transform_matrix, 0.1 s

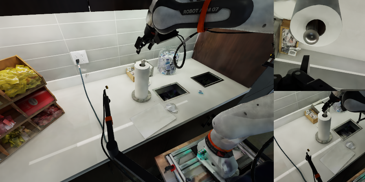R 494 236 422, 41 12 -90, -31 95 -2, 87. Camera -99 519 680, 70 -29 -65, -38 -93 0
matrix: -0.855 -0.314 0.413 0.494 -0.292 0.949 0.119 0.236 -0.430 -0.019 -0.903 0.422; gripper: 0.087

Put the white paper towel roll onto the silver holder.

matrix: -0.854 -0.339 0.395 0.492 -0.311 0.941 0.136 0.240 -0.418 -0.007 -0.909 0.419; gripper: 0.088
